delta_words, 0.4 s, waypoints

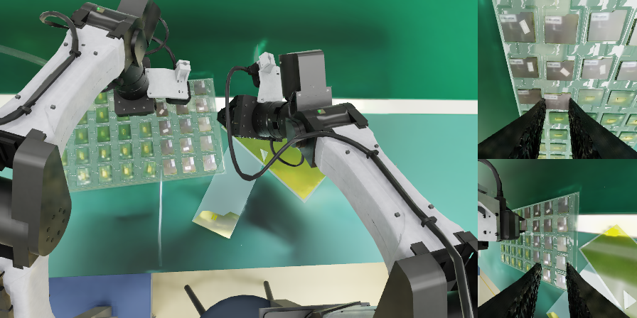R 60 627 248, -58 76 30, 81 57 13, 32. L -105 686 288, 5 100 1, 14 0 -99, 29. Camera 712, 12 96 26, 99 -12 0

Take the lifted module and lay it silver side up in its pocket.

R right 0 close 1 L left 5 down 5 near 3 tipnear 1 ccw 1 tipleft 3 close 6
